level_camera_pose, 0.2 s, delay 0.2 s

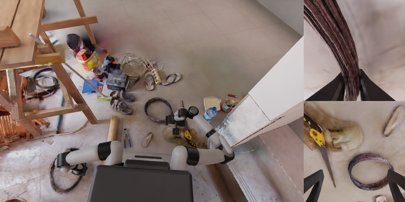R 190 1077 459, -1 100 1, -100 -1 8, 89. L -511 1387 170, -2 100 -9, 98 0 -18, 19. Camera 1415, 2 85 52, 100 -3 0
R547769365499600501400499508089 L372847292498600491598500482019

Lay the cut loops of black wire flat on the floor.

L372847293499600491598500482050
